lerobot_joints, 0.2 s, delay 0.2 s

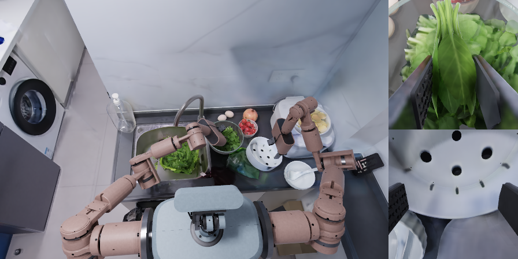R joints -40 54 70 -98 56 134 -62, 411 -420 305, -5 -2 -100, 100 2 -5, 82. L joints -140 -114 157 -69 -29 71 -15, 507 -155 319, 29 -53 -80, -88 -47 -1, 33. Camera -80 39 1374, 52 -3 -86, -6 -100 0
{"right_j1.pos": -40.2, "right_j2.pos": 54.1, "right_j3.pos": 70.1, "right_j4.pos": -98.4, "right_j5.pos": 55.8, "right_j6.pos": 134.1, "right_j7.pos": -61.9, "right_grip.pos": 100, "left_j1.pos": -139.8, "left_j2.pos": -114.4, "left_j3.pos": 156.7, "left_j4.pos": -68.8, "left_j5.pos": -28.8, "left_j6.pos": 71.3, "left_j7.pos": -14.6, "left_grip.pos": 40}

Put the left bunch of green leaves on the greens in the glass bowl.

{"right_j1.pos": -40.2, "right_j2.pos": 54.1, "right_j3.pos": 70.1, "right_j4.pos": -98.4, "right_j5.pos": 55.8, "right_j6.pos": 134.1, "right_j7.pos": -61.9, "right_grip.pos": 100, "left_j1.pos": -138.9, "left_j2.pos": -114.0, "left_j3.pos": 157.3, "left_j4.pos": -69.1, "left_j5.pos": -27.9, "left_j6.pos": 70.2, "left_j7.pos": -14.9, "left_grip.pos": 37}
